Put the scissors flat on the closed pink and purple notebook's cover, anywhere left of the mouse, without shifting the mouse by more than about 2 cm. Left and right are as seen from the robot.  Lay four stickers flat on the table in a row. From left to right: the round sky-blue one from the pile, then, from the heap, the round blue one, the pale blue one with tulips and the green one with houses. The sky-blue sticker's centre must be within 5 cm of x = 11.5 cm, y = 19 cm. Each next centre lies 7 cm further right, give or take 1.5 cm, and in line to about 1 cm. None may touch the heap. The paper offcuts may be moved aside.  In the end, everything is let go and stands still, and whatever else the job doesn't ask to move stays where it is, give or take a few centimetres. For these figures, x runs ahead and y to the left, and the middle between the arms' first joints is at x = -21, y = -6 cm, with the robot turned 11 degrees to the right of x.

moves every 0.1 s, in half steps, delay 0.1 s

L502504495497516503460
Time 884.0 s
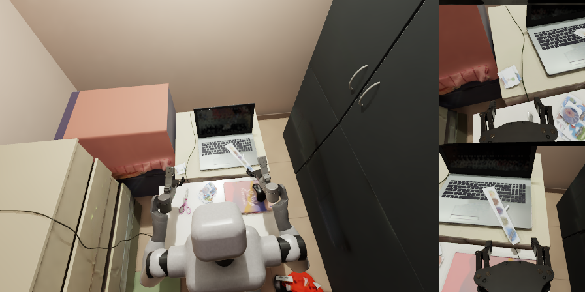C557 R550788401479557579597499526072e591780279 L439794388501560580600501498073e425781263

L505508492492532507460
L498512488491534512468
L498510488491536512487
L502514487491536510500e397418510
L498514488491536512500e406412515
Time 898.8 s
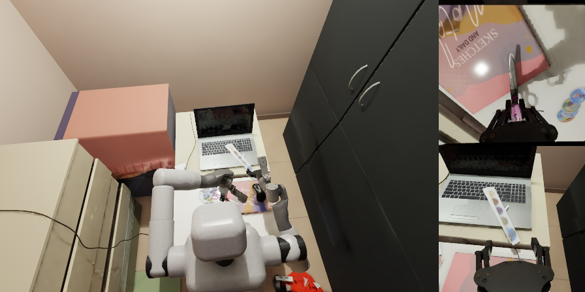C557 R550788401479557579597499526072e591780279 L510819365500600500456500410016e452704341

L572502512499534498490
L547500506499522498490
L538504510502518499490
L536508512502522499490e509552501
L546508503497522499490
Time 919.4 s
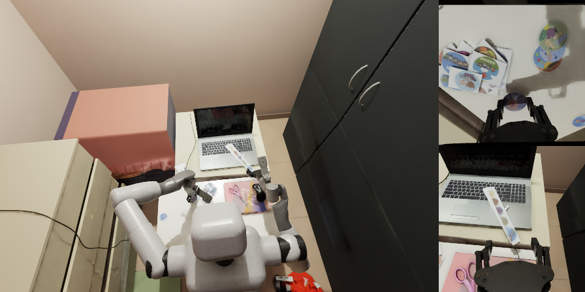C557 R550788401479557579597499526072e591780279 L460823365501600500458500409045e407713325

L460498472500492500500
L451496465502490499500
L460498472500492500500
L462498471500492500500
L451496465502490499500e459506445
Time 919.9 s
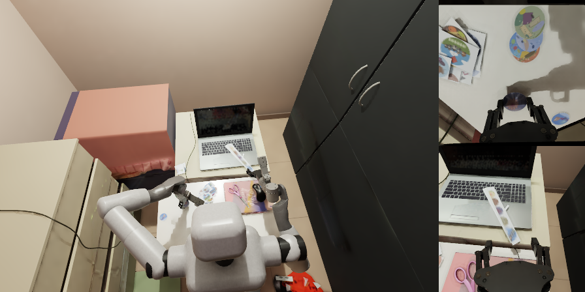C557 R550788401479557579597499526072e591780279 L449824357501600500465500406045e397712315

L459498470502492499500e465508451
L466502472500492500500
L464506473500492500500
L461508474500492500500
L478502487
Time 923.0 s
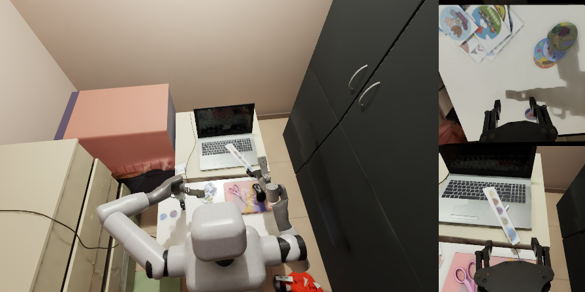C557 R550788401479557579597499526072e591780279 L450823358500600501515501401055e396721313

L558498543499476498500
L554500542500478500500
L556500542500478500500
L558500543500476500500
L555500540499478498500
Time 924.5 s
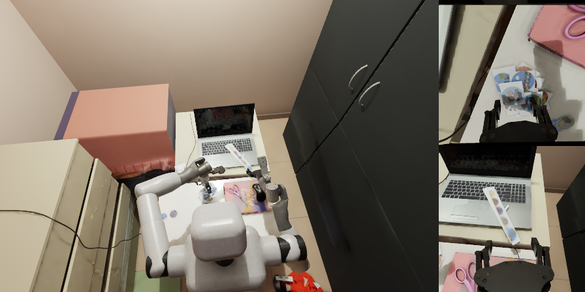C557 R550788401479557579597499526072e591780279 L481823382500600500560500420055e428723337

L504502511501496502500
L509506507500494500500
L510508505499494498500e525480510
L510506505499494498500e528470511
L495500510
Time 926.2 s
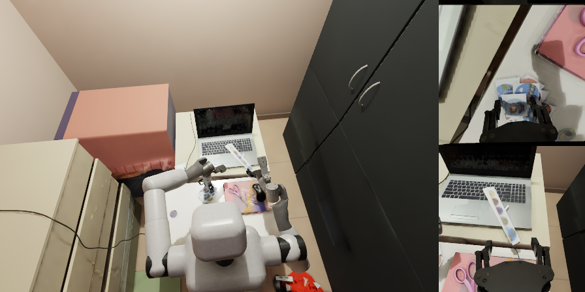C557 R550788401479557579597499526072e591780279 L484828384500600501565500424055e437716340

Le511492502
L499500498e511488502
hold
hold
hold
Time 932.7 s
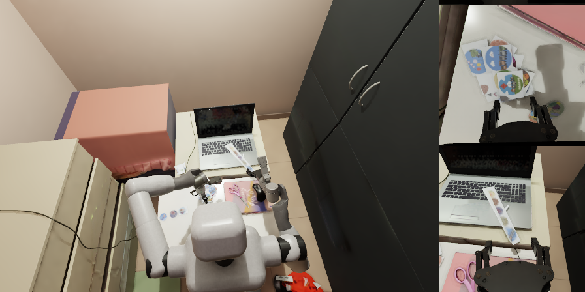C557 R550788401479557579597499526072e591780279 L476824366501600500557500418058e422711334

L505508509501496502500
L504506505
hold
hold
hold
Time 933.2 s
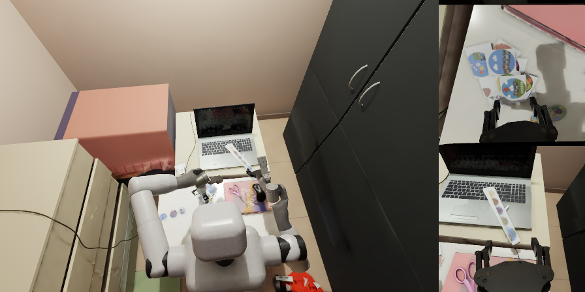C557 R550788401479557579597499526072e591780279 L477825367499600500559501419058e425710336

hold
L497506499
L496510499499502498500
L493512498
L490514497500502500500
L495512498
L495510498
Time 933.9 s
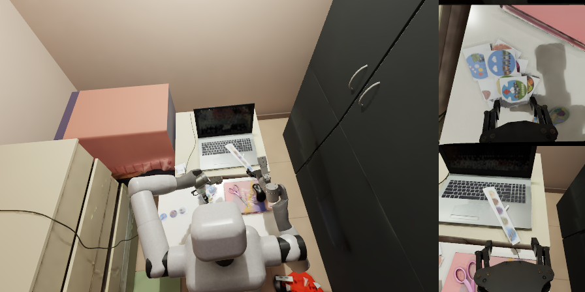C557 R550788401479557579597499526072e591780279 L477828367501600501557500418058e424711336

L497508499
L497508499
L497508499
L496508499
L500500500
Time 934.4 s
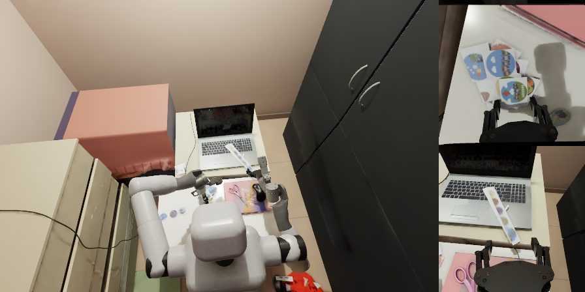C557 R550788401479557579597499526072e591780279 L477829367501600500557500418058e425712336

hold
L500498500
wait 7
L499500498500500500484
L499500498500500500484
L498500501500500500490
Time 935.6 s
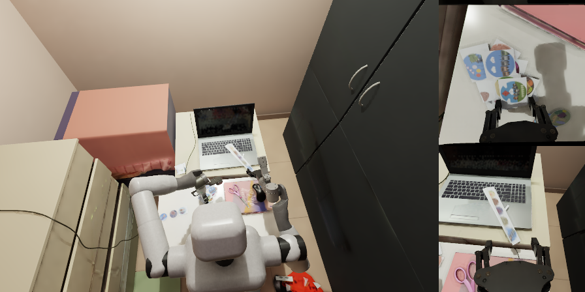C557 R550788401479557579597499526072e591780279 L477829367500600500557500418050e425712336

L498500501500500500495
L498500501500500500495
L498500501500500500495
L493484498500506500505
L489470493500512500500
L486474490500512500500
L483484487500510500500
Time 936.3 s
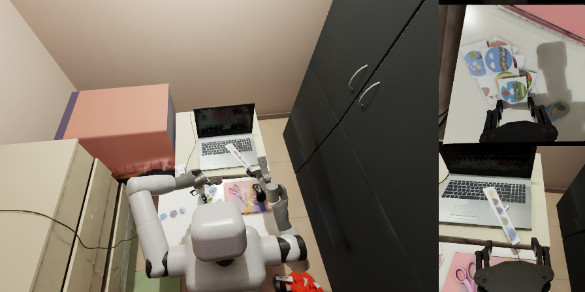C557 R550788401479557579597499526072e591780279 L475825366501600500553500415048e423709335

L468492476500514500500
L456496467500520500500
L452504462498520501500
L458506466500518500500
L464508473500514500500e462508478
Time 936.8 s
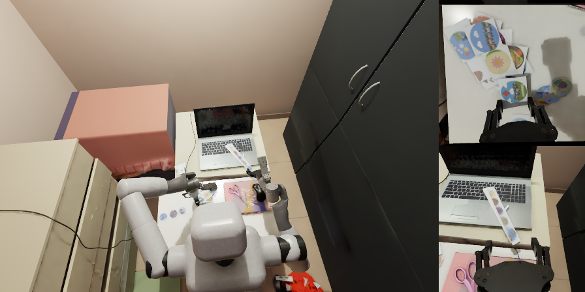C557 R550788401479557579597499526072e591780279 L466824360500600501539501408048e416705331

L481504482498508501500e470516481
L492510484497506499500
L493514488499508498500
L488518485499508498500
L489514487498506501500e484520491
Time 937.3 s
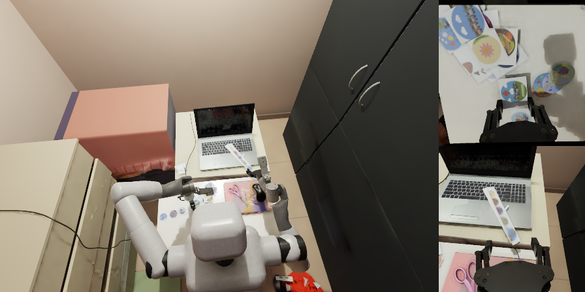C557 R550788401479557579597499526072e591780279 L461826357500600501531501405048e411706327

L491512488498506501500e483524489
L498512490
L497510491499504498500
L495510491499506498500
L495508493
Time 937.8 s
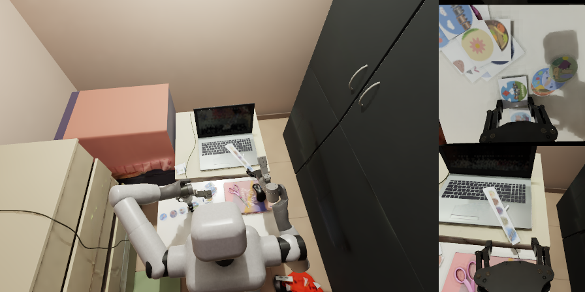C557 R550788401479557579597499526072e591780279 L458829355500600501526501404048e408709326

L499504496e492514495
Le492514495
L505500496
hold
hold
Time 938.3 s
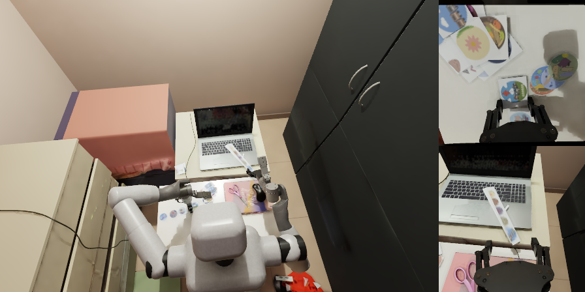C557 R550788401479557579597499526072e591780279 L458830354501600501526500403048e407710325

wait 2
L500498500500500500514
L500494500500500500510
L495456504500500500506
L491420510
L479408529e476450470
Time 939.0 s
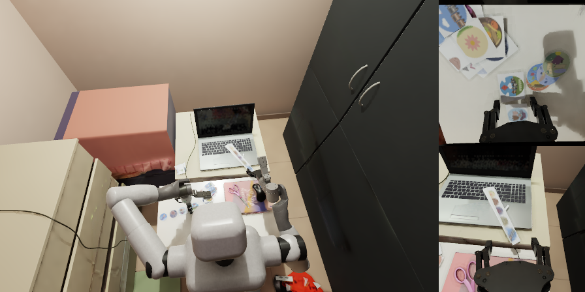C557 R550788401479557579597499526072e591780279 L458825354501600499525499403058e406707323

L468414539e478454470
L461418546
L456420550
L469454532
L487484516e495498493
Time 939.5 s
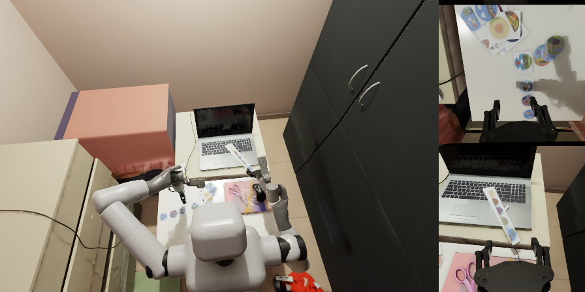C557 R550788401479557579597499526072e591780279 L450805362501600500525500403058e402695317

L496500501
hold
hold
hold
hold
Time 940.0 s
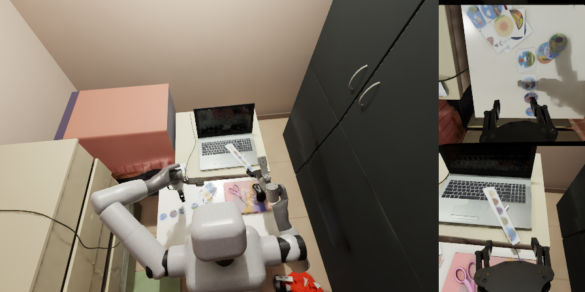C557 R550788401479557579597499526072e591780279 L449804363501600500525500403058e401695316

hold
hold
hold
hold
hold
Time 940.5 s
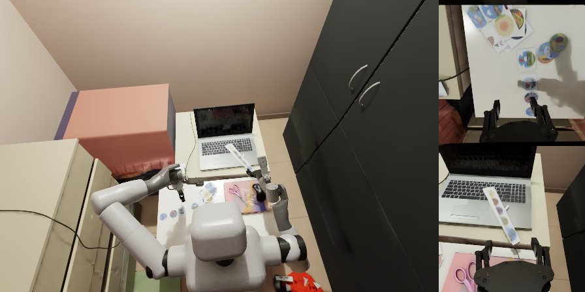C557 R550788401479557579597499526072e591780279 L449804363501600500525500403058e401695316

hold
hold
hold
hold
hold
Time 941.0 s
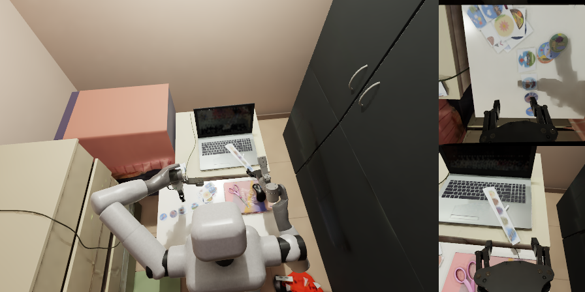C557 R550788401479557579597499526072e591780279 L449804363501600500525500403058e401695316

done
